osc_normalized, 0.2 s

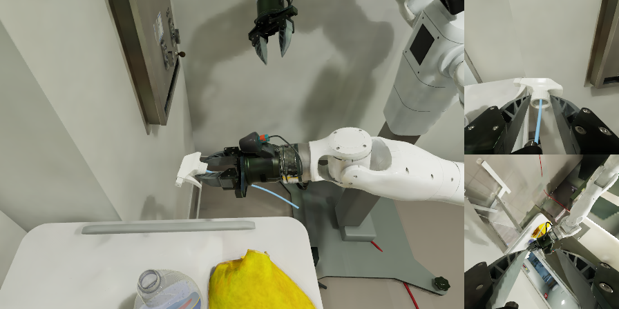R 523 154 231, -5 90 -44, -68 29 67, 49. L 672 441 126, 97 -7 -25, -10 -99 -11, 32. Camera 598 825 651, 2 -63 -77, -100 -4 0

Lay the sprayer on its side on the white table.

[0.003, -0.002, 0.001, 0.000, 0.000, 0.000, -0.26, 0.145, 0.193, -0.072, -0.071, 0.124, 0.271, 1.00]
